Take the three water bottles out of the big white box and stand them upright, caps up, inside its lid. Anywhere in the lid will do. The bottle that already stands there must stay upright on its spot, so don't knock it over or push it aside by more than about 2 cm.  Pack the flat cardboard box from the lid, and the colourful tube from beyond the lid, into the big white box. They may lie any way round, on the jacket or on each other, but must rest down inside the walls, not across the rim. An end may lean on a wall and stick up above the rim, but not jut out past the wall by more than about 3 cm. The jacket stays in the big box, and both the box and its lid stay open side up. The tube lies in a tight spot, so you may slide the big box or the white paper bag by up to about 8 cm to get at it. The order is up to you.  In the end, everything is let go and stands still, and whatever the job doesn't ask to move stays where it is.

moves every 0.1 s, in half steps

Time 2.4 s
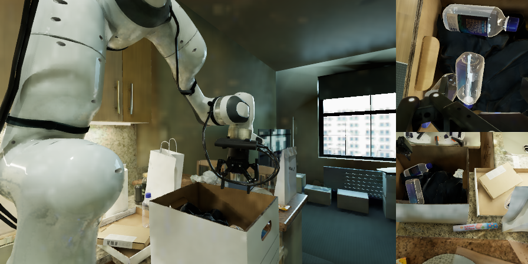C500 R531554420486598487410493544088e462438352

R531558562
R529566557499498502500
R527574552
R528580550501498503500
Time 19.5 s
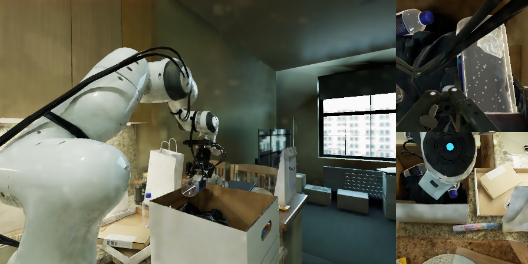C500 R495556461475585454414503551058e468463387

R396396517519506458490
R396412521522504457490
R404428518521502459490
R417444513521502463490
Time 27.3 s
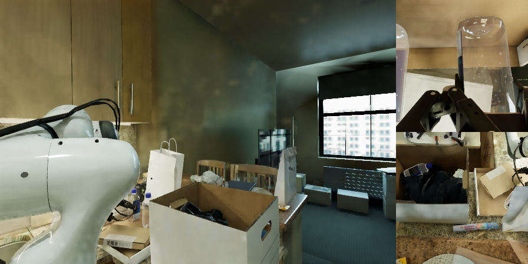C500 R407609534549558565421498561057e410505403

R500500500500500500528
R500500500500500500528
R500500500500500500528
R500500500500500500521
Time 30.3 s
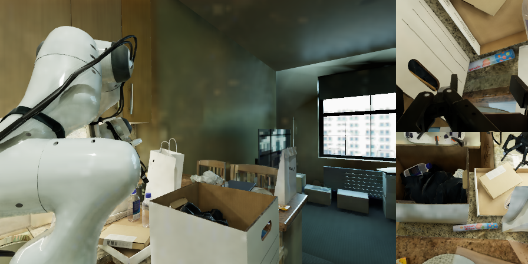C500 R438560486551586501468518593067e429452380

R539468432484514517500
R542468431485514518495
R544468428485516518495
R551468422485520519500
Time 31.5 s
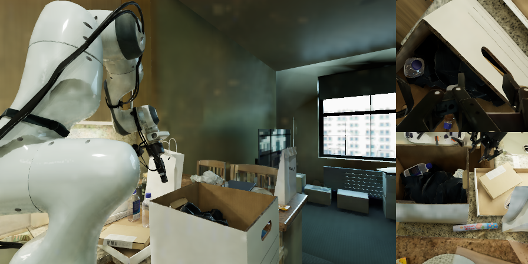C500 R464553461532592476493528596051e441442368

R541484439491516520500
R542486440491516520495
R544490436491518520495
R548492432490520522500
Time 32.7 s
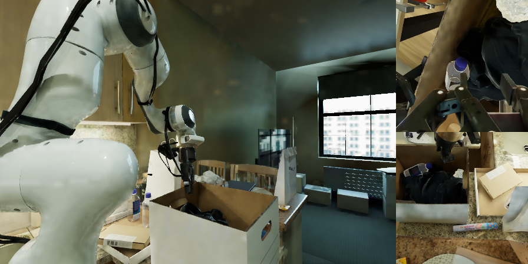C500 R492557433504591459520539590045e451439362

R534510454497518521500
R533522456498518519500
R531532455498518519500
R531542455498518519500
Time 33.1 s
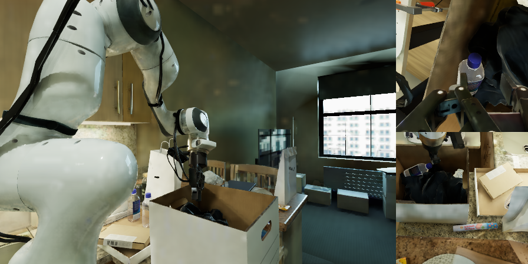C500 R498561424494590457527543586045e454440361

R528538467499514517500
R521542479502510514500
R511544490504506511500
R504542495507504510500
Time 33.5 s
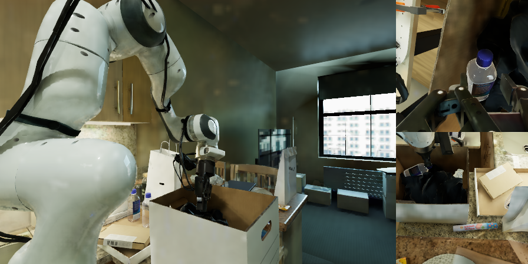C500 R502567417487589455531546583045e456441363

R501538498507504510500
R502532501507502508500
R503524503507502508500
R504520506507502508500
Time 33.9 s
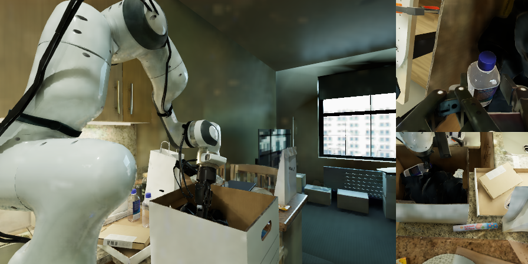C500 R502572415486588455532547582045e457442365

R503518508507502508500
R505516509506502507500
R505518509506500507500
R504514511506500505500
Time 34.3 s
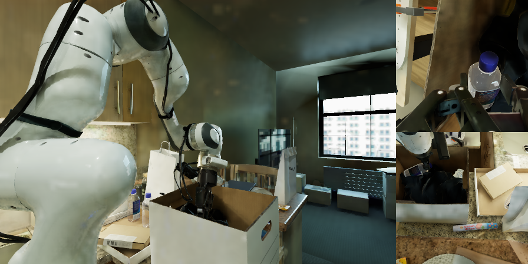C500 R502575413485588455532547582045e458442366

R503510512508500506500
R502504514508500506500
R502502516508500506500
R503500517508500506500
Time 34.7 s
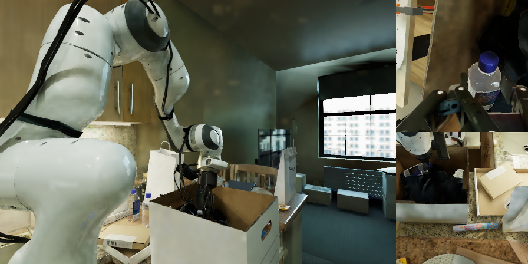C500 R502576413484588456533547582045e458442366

R502500516508500506500
R502498514506500505500
R502498510
R503498508
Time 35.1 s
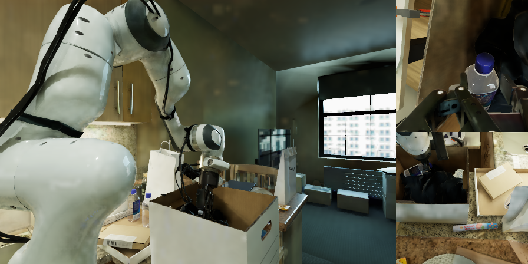C500 R502576414482589458532545583045e458442366

R501498507
R499498506
hold
hold
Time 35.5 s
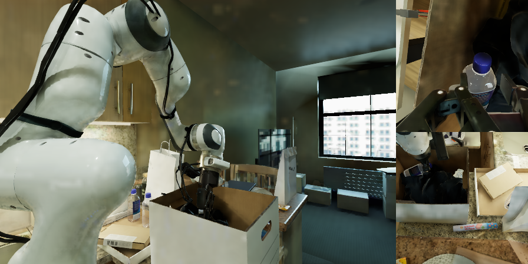C500 R503575415482589459531545584045e458443366

hold
hold
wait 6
R492522490
R487540485
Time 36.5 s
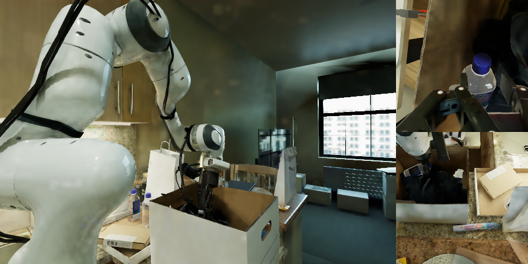C500 R502576415482589458531545584045e459443367

R484550482
R486556483
R488552483502500496500
R491544485
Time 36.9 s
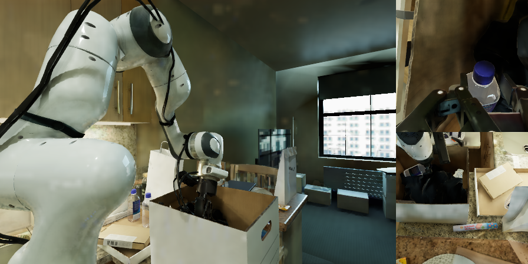C500 R500583413482588457531547583045e459445369

R492536488
R494528489
R495526491
R495522491
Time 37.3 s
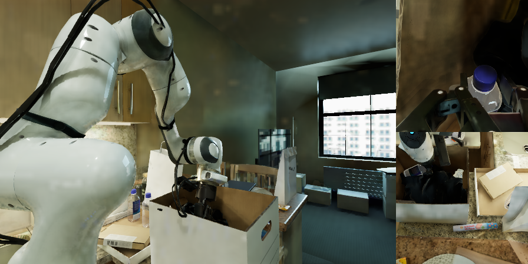C500 R500587411482588456531547583045e459446371

R494520493
R494518493
R496516494
R497512497
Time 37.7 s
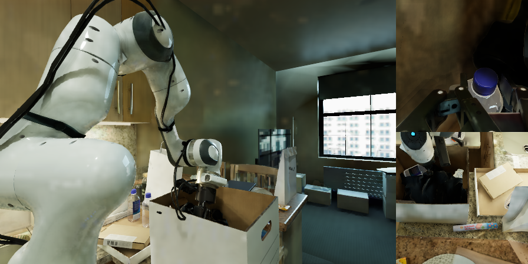C500 R500589411482588456531547583045e460446372

R497510497
R497508497
R497508497
R497508497
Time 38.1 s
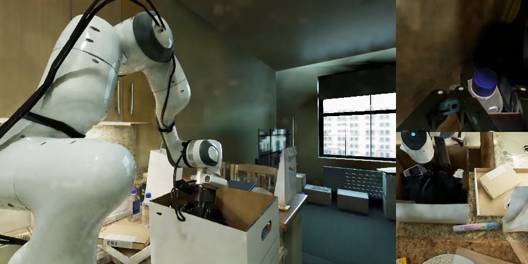C500 R500590411483589457531547583045e460446372

R497506497503502499460
R497502497502502501460
R498500499500500500460
R498498499500500500466
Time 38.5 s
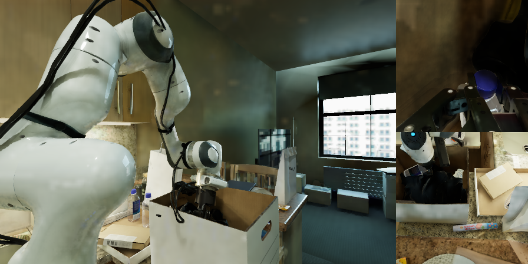C500 R499591410482589458532546583028e460446372

R500498500500500500472
R500498500500500500472
R500496500500500500472
hold
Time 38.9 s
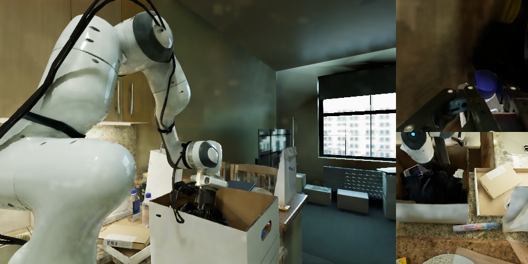C500 R499591410482589458532546583028e460446372

hold
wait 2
R498474505
R496450514
R487412529500498500490
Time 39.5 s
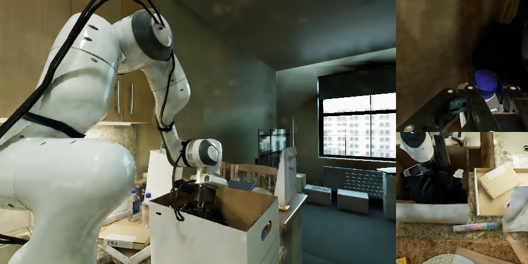C500 R499588412482589459532545584028e459445370

R479380541500496500490
R466362555501496498490
R456356564499494497490
R447362568500496496490
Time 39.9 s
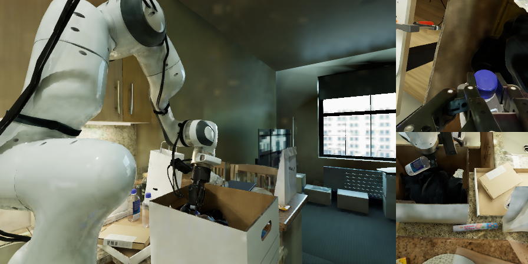C500 R495572419481591462530542586028e456440363

R441372572500496496490
R436384574499498497490
R432390579501498498490
R425398583502500501490
